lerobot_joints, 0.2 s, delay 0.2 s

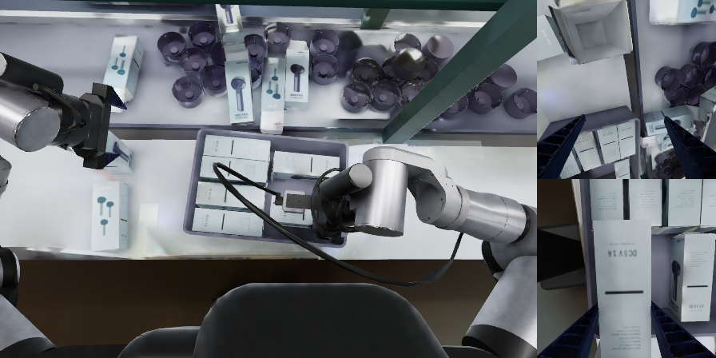R joints -56 -59 47 -132 -75 88 -96, 272 -112 173, 2 26 -96, 100 -9 0, 61. L joints -38 64 -7 -102 68 96 -19, 442 321 238, 31 -6 -95, 94 -15 31, 100. Camera 167 11 884, 25 -3 -97, 0 -100 3
{"right_j1.pos": -55.5, "right_j2.pos": -58.9, "right_j3.pos": 47.3, "right_j4.pos": -131.8, "right_j5.pos": -75.0, "right_j6.pos": 87.7, "right_j7.pos": -96.1, "right_grip.pos": 59, "left_j1.pos": -38.0, "left_j2.pos": 63.8, "left_j3.pos": -7.1, "left_j4.pos": -102.3, "left_j5.pos": 68.2, "left_j6.pos": 95.9, "left_j7.pos": -18.9, "left_grip.pos": 97}

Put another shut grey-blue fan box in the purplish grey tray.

{"right_j1.pos": -55.7, "right_j2.pos": -59.0, "right_j3.pos": 47.5, "right_j4.pos": -131.8, "right_j5.pos": -75.0, "right_j6.pos": 87.6, "right_j7.pos": -96.0, "right_grip.pos": 56, "left_j1.pos": -49.6, "left_j2.pos": 67.9, "left_j3.pos": -16.1, "left_j4.pos": -84.0, "left_j5.pos": 73.8, "left_j6.pos": 100.7, "left_j7.pos": -15.0, "left_grip.pos": 97}
